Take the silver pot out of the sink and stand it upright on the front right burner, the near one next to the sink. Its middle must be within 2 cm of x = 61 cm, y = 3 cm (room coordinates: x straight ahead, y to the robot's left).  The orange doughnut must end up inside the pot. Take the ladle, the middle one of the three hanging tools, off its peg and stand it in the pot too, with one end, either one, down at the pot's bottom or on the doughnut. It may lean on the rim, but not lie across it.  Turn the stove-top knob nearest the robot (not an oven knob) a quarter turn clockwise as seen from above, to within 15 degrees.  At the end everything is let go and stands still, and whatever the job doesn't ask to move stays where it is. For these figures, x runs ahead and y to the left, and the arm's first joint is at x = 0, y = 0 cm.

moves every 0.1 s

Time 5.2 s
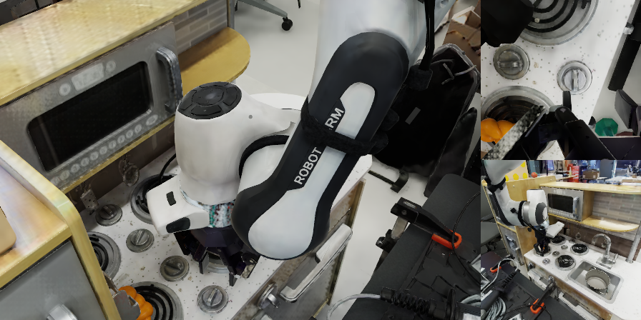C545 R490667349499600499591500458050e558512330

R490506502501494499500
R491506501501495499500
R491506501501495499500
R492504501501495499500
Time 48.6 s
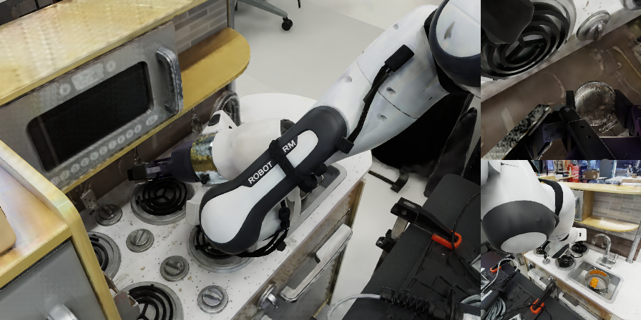C545 R450664403421553532441451436043e571567353

hold
hold
hold
hold
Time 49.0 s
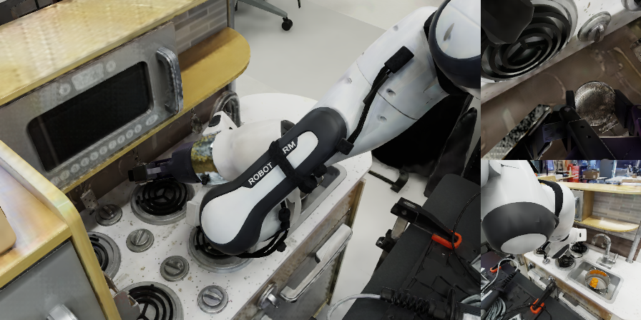C545 R450665403422553532441451437043e571568353

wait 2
R506500497500500498490
R513501495500500495490
R527503490500500489490
R541503486500500484490
R543498485500499483490
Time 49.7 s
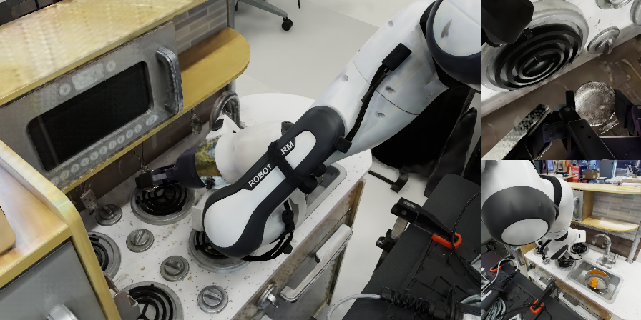C545 R453668402425558532438453437043e569565352

R550494486500498481490
R558494487501497479490
R557496488500497479490
R561499490500495477490
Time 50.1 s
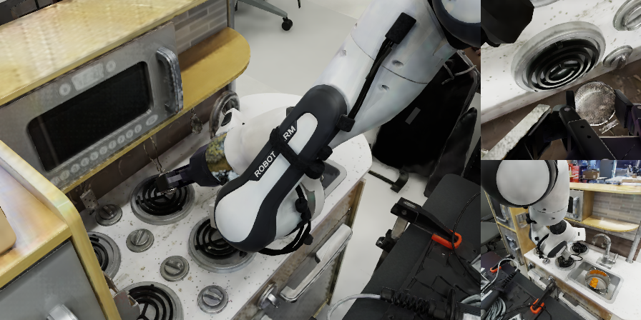C545 R463668400434568531432464436043e567551352

R564500491499494475490
R556499493499495479490
R558499494499495478490
R561500493499494476490
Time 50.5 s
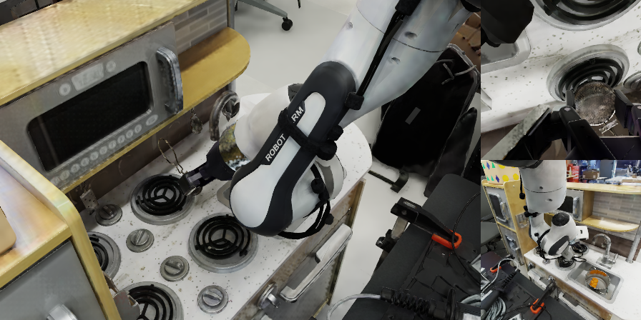C545 R477670400448581528430478432043e565538349

R553500492499495479490
R555499494499495479490
R558499495499494478490
R553500495499495481490
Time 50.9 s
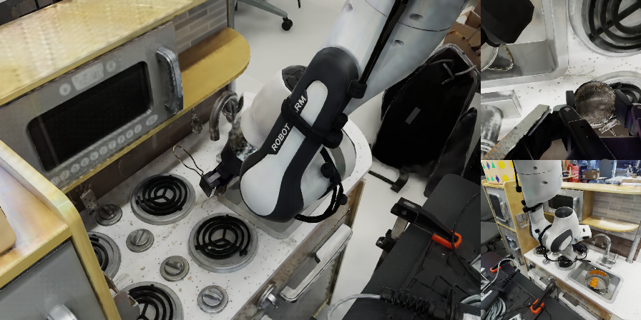C545 R486672401461588526431490429043e562531345

R554501501498496483490
R555502506497497484490
R553504508497498485490
R553505514497499486490
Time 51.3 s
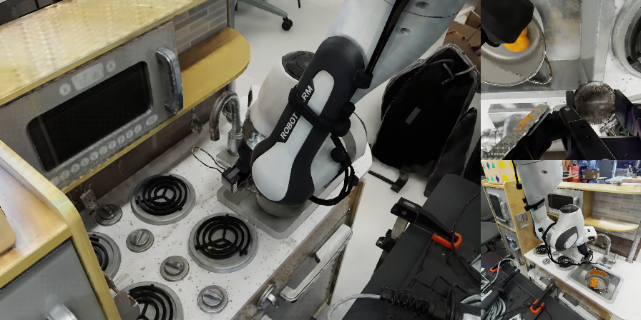C545 R500673405475594524432500427043e561527343

R550506518497500488490
R547507522497500489490
R536505516497499491490
R535507517497499492490
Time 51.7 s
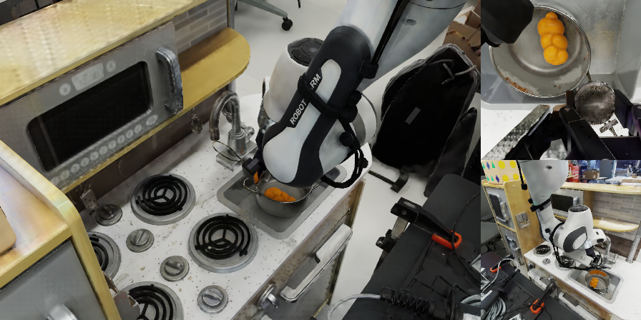C545 R510675412484596523432506427043e562527343

R534509516497499492490
R535512517497499493490
R531512515497499494490
R528513513497499495490
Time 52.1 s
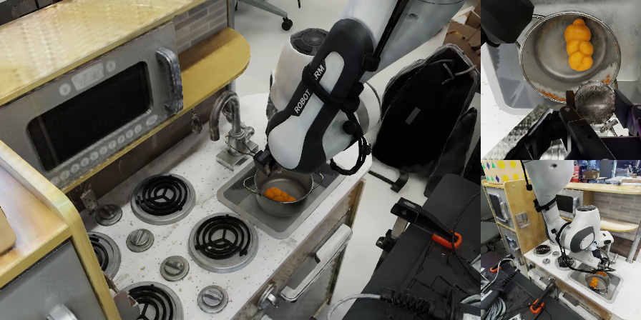C545 R517675418490597522432510428043e563528344

R525513510497499495490
R523512508497499495490
R521511506497499496490
R519510505497499497490
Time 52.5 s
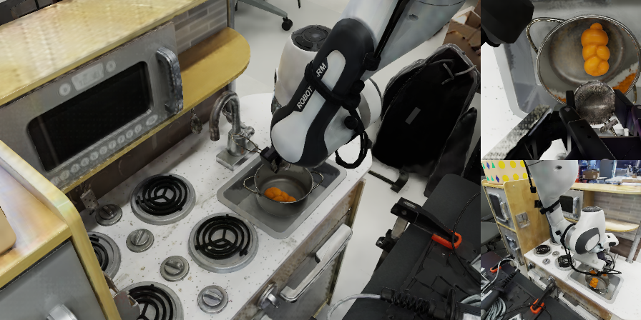C545 R521677421493597522432511428043e564529345

R518510503497498497490
R518510503497498497490
R519509503498499497490
R518509502498499497490
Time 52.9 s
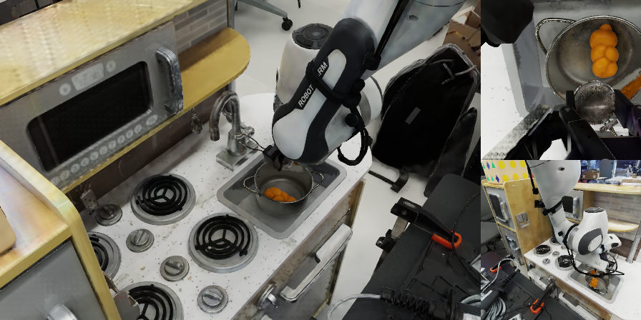C545 R523678424495598522432512428043e564530346

R516509500497499498490
R514508498497499498490
R512507497497499498490
R512507496497499499490
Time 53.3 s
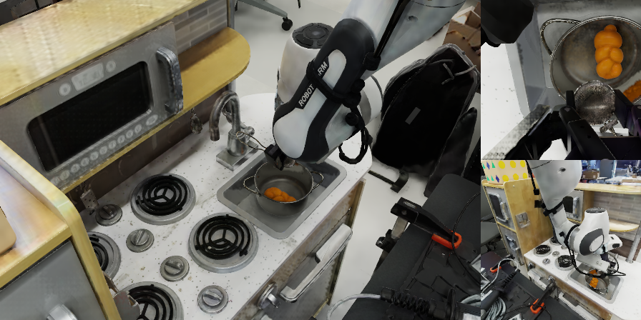C545 R523678425496598521432513428043e564531347

R512507496497499499490
R512507495497499499490
R511506496
R507504496
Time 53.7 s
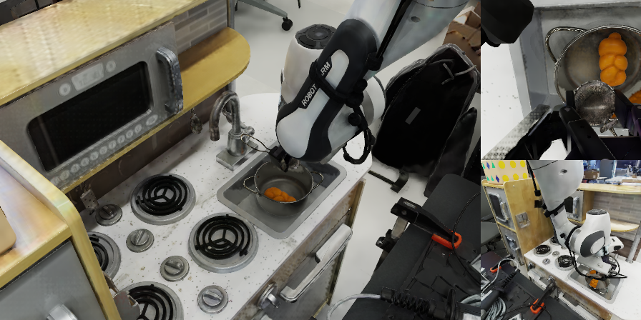C545 R526680424497598520432513427043e565531347

R502501496
R500499496
R498498496
R499498497
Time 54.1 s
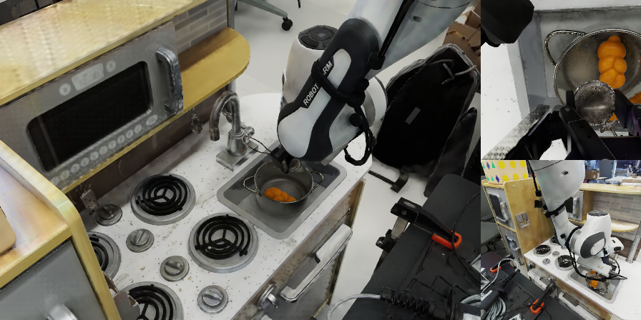C545 R526680424496598519433511427043e566532348

R500498498
R502498499
R502498499
R502498499
R502498499
R501498500
R501497500
R501497500
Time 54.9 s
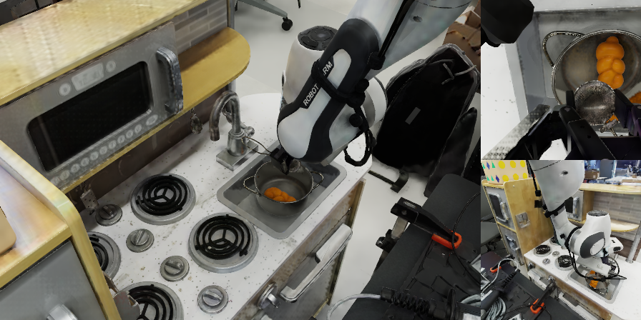C545 R526680423496598519433511427043e566531348

R501498500
hold
hold
hold
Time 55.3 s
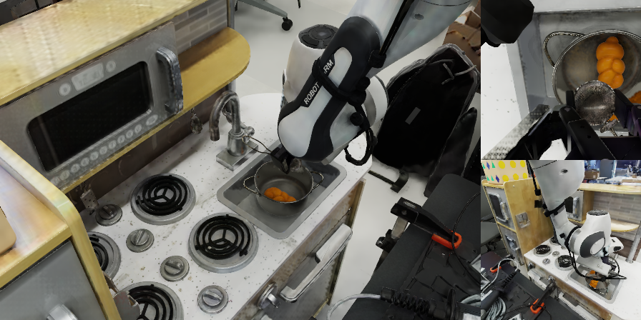C545 R527680423496598519433511427043e566531348

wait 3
R499504501
R499508501
R498519501
R498529502
R497529503
R495531506
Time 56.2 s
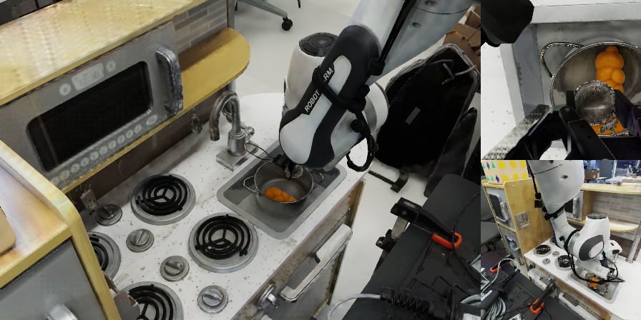C545 R528684421497598517433511427043e566533348

R493530509
R492528510
R491525511503500501490
R491522511503500502490
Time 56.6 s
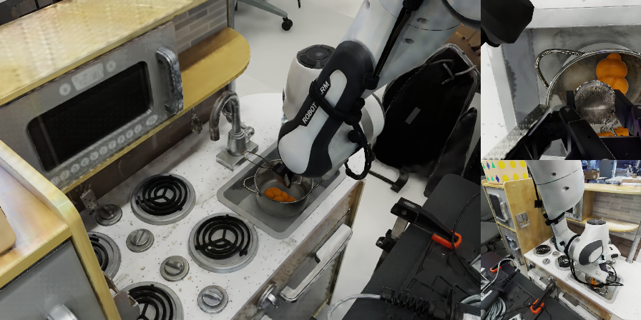C545 R528689421498599517433511426043e565538349

R491520511503500502490
R492519510503500502490
R492519510503500502490
R493519509503500502490
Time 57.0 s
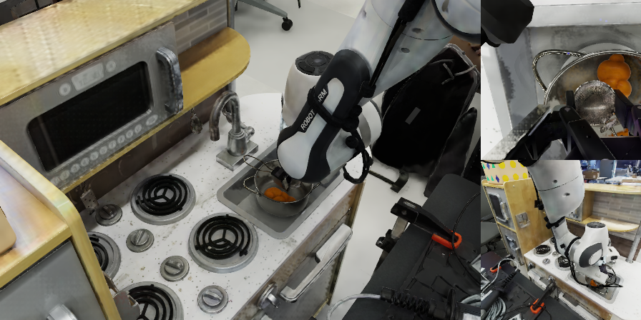C545 R527692422498599517433511426043e565541349

R493518509503501502490
R493515509503501502490
R493513509
R493511509
